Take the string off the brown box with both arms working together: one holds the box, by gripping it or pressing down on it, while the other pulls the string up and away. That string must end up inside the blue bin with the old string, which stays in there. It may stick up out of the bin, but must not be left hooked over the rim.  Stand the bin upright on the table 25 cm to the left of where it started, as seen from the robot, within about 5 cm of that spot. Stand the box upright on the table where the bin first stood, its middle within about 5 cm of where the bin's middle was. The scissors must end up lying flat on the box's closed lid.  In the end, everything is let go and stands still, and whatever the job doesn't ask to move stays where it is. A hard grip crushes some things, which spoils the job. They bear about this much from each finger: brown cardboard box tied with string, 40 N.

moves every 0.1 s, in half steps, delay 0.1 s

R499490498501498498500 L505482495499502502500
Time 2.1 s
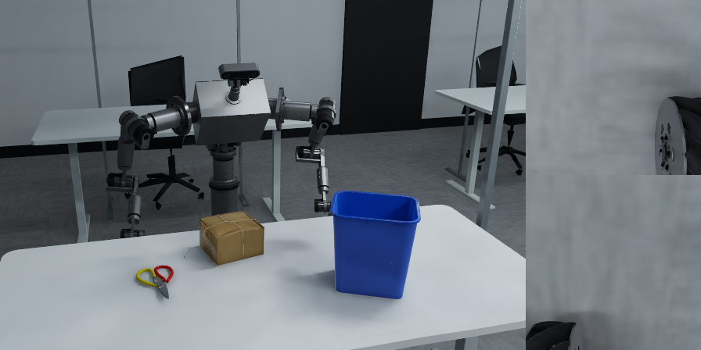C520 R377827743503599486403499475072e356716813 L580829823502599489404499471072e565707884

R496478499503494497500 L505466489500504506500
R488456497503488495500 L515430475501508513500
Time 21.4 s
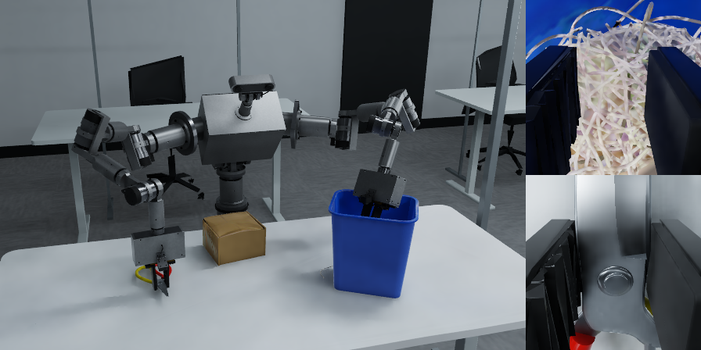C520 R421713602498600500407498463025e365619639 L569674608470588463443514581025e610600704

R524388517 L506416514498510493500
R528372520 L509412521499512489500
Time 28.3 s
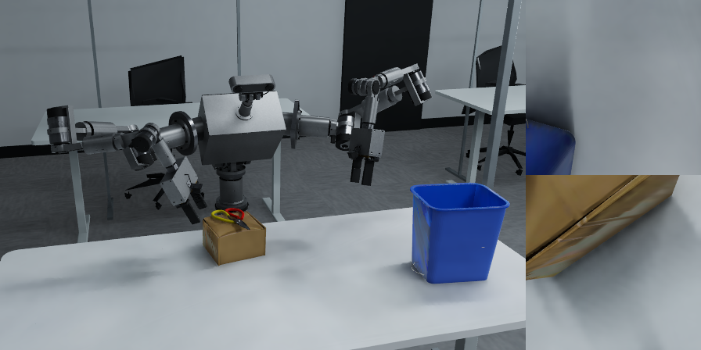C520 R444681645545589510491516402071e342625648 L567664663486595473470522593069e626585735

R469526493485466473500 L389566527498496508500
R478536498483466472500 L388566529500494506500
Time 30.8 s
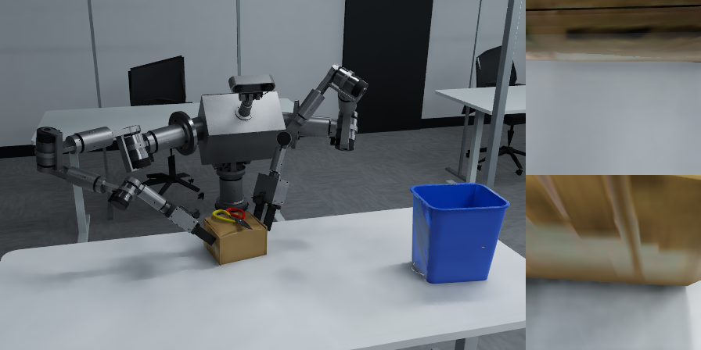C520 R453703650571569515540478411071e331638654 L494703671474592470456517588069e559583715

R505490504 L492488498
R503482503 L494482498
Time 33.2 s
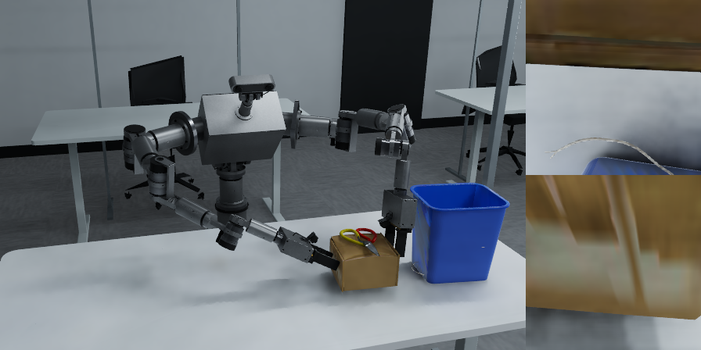C520 R549701605590543498508479403072e420658642 L594697612494598482487517598069e608614696

R513524497 L506526493
R503522503 L499524498
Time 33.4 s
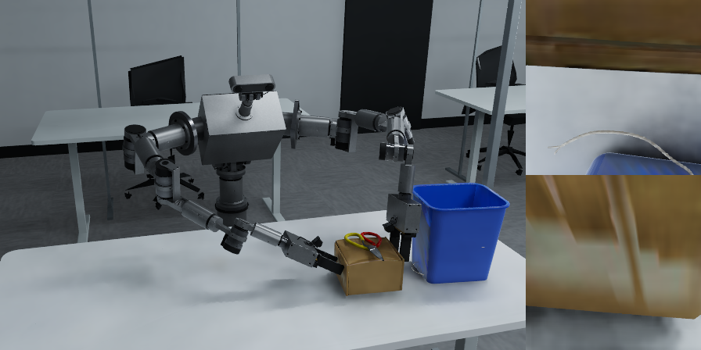C520 R551704604590543498508479403072e423660643 L595700611494598482487517598069e607615695

R495512503 L502514501
R489504501 L508506502e496492501
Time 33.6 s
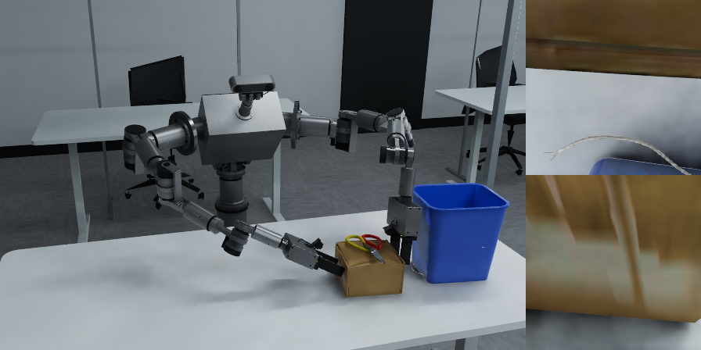C520 R551704604591542498508478403072e423661644 L596702611494598482487517598069e607616694

R482502499 L514500502e495490503
R478500498 L518498501
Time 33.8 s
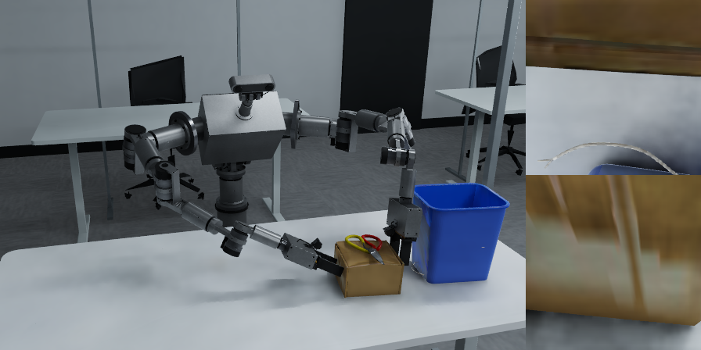C520 R550704606591542499509478403072e421661643 L595702612492598482487517598069e606615695

R486500498 L510500501
R497500497
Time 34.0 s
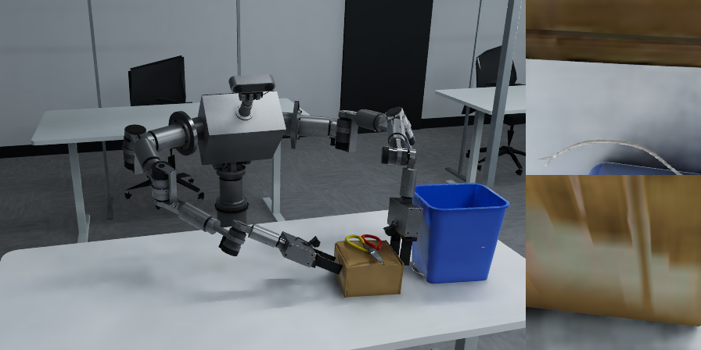C520 R548703605591542499509478403072e419661642 L596702611492598482487517598069e606615695

hold
hold
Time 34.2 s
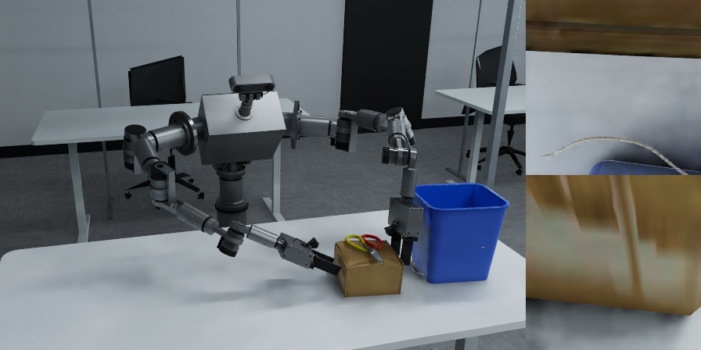C520 R548704605591542499509478403072e419661642 L596702611492598482487517598069e606615695

hold
R482488503 L498490516
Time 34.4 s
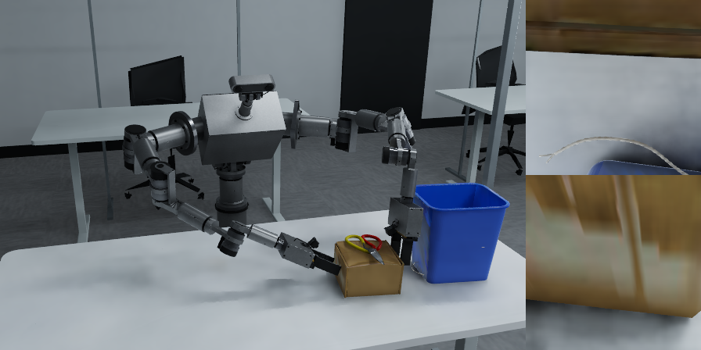C520 R548704605591542499509478403072e418661641 L596702611492598482488517598069e607615695

R466474503 L498482531
R432448504 L495462561
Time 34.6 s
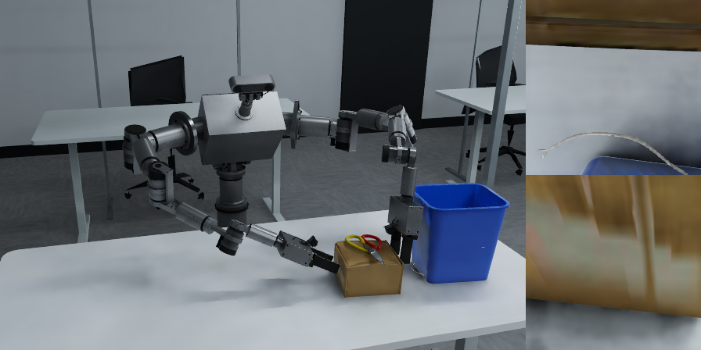C520 R545701607591542500509479403072e413659639 L596700614492598482487517598069e610612698

R406426509 L492446587
R403424506 L492432604
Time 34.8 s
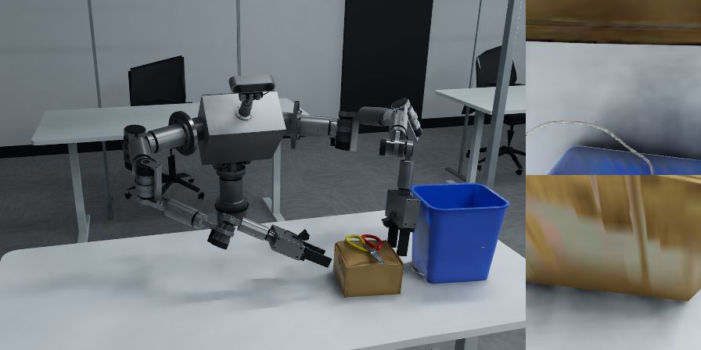C520 R536694608591542500509479403072e402654635 L594695624492598483487516598069e616605705

R411430506 L490428609
R438450505 L492436595
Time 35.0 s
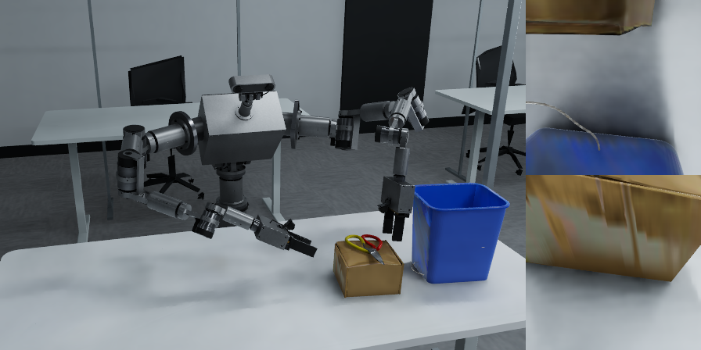C520 R526687609591542500510479403072e392648633 L593688635492598483487516598069e622599713

R461466499 L492444579e546474571
R483484501 L495460555e534490549
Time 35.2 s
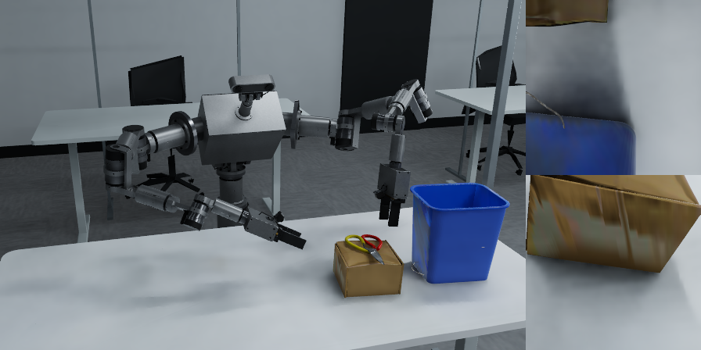C520 R521684608591542499508479403072e386645633 L593683644492598483487516598069e626596720

R496494499 L497474534
L498488516
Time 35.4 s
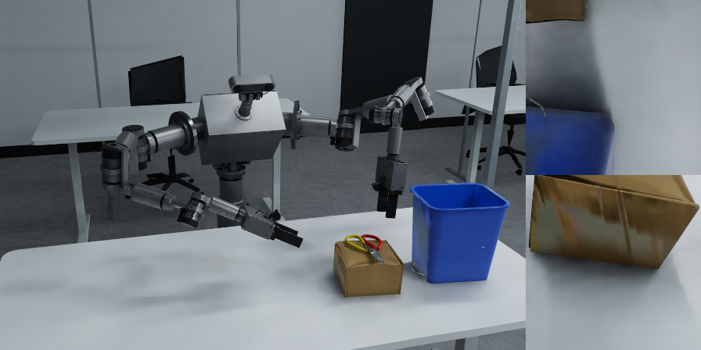C520 R521683608591542499509478403072e385645633 L592680648492598482488517598069e628595724

L499496502
hold
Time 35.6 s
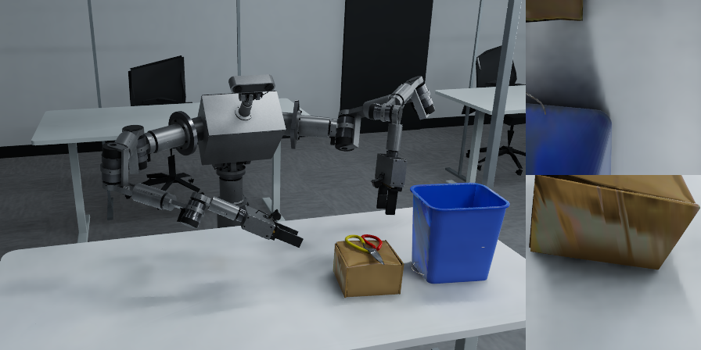C520 R521683608591542499509478403072e385645633 L592679648492598482488517598069e629594725

hold
hold
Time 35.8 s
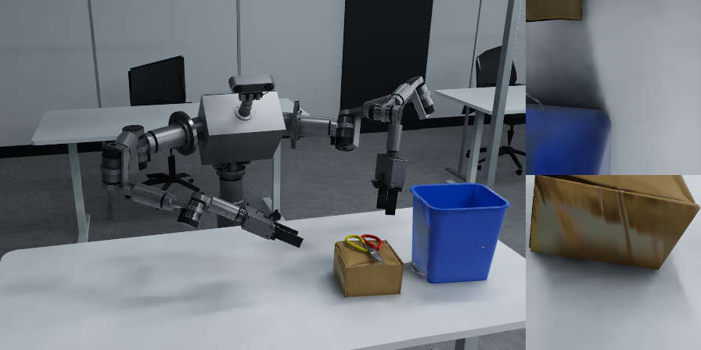C520 R521683608591542499509478403072e385645633 L592679648492598482488517598069e629595725

hold
hold
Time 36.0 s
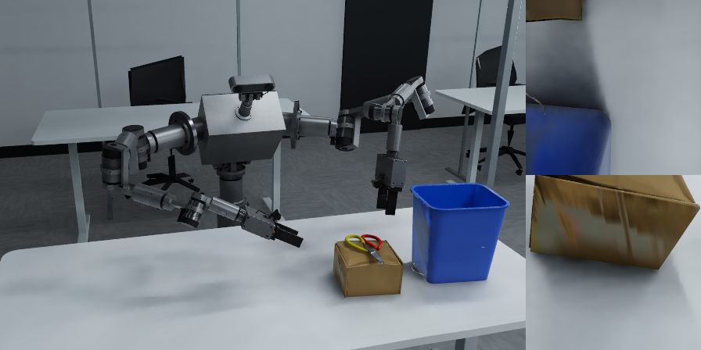C520 R521683608591542499509478403072e385645633 L592679648492598482488517598069e629595725

hold
hold
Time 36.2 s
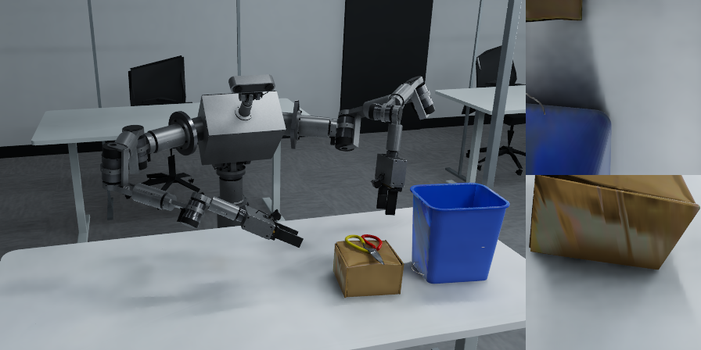C520 R521683608591542499509478403072e385645633 L592679648492598482488517598069e629595725

hold
hold
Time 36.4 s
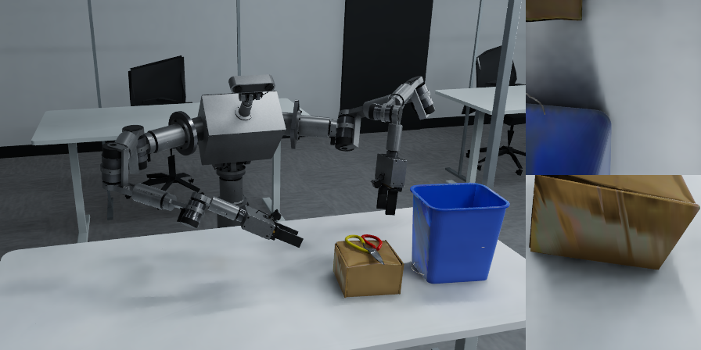C520 R521683608591542499509478403072e385645633 L592679648492598482488517598069e629595725

hold
hold
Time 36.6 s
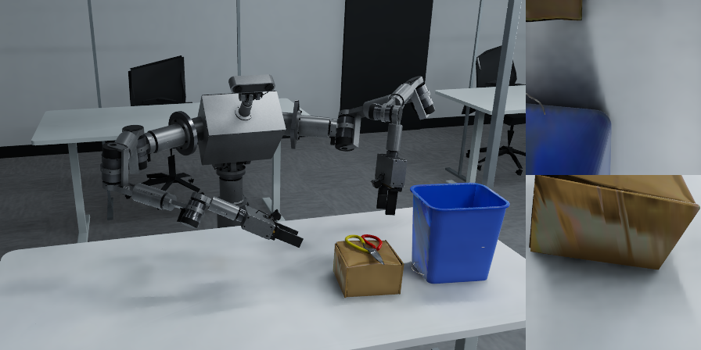C520 R521683608591542499509478403072e385645633 L592679648492598482488517598069e629595725

hold
hold
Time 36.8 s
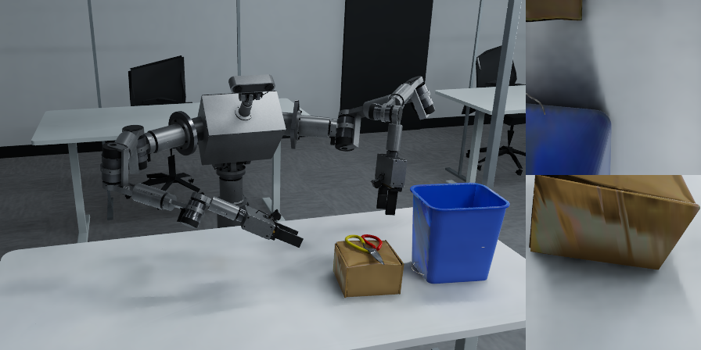C520 R521683608591542499509478403072e385645633 L592679648492598482488517598069e629595725

done
